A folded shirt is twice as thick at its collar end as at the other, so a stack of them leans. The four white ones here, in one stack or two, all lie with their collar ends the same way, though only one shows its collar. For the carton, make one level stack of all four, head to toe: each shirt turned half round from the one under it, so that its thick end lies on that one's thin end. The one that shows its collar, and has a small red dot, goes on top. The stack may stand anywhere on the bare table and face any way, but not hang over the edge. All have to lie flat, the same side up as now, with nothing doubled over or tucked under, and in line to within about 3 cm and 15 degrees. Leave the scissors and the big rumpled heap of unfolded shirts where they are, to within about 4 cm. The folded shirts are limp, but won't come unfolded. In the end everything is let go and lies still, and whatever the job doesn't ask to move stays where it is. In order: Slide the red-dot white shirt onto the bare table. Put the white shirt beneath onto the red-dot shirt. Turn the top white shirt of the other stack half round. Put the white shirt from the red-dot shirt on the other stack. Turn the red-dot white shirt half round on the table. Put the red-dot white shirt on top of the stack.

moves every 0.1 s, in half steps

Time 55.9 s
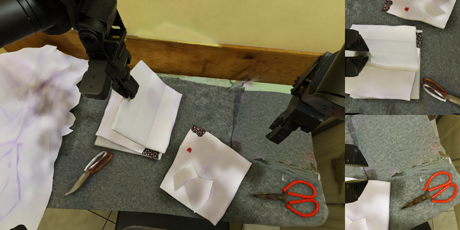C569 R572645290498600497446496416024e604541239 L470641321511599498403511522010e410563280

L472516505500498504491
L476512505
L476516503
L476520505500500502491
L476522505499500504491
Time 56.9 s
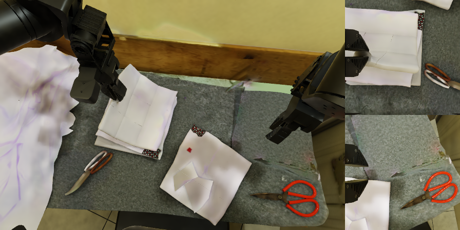C569 R572645290498600497446496416024e604541239 L460650323506600499402506521010e406568279

L478518505
L478520505500500502491
L476522505
L478520505
L478520505500498502491
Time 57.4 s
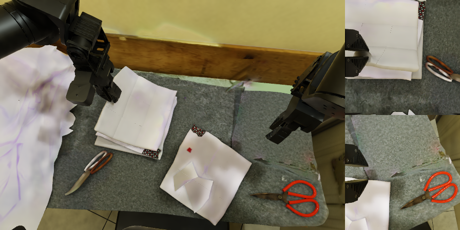C569 R572645290498600497446496416024e604541239 L454655325504600499402504522010e405570279

L478520505
L478520505
L480518504498500502491
L482520504
L482522504
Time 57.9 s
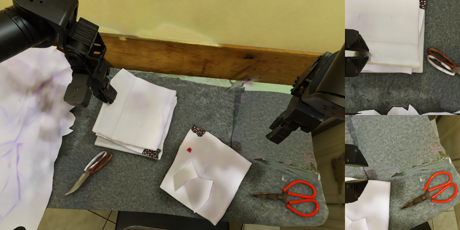C569 R572645290498600497446496416024e604541239 L450660326503600499402503522010e404573280

L480524502500500502491
L480524502
L482524502
L482524502500498502491
L480524502
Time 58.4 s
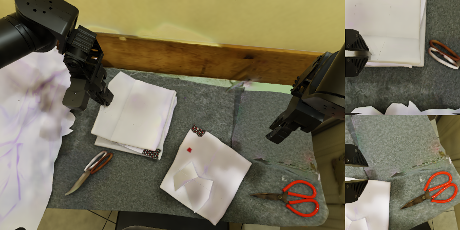C569 R572645290498600497446496416024e604541239 L445666327501600500402501521010e403576280

L484520502
L486522502
L488526501
L488530499500500502491
L490528501
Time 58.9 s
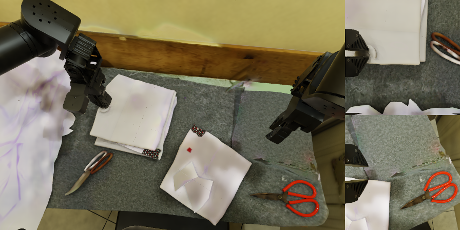C569 R572645290498600497446496416024e604541239 L442672327500600500402500522010e402579280

L492528501
L490532499
L492534497
L494530497
L496516497498498500518
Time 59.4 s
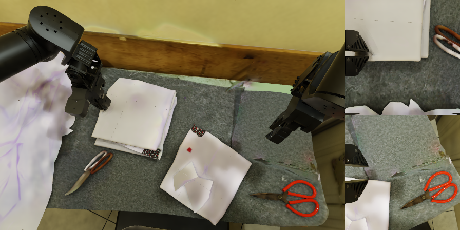C569 R572645290498600497446496416024e604541239 L440679328499600501402499522008e402582280

L499506494498498500519
L498494498500500500516
L498486500500500500507
L494460501
L490440501
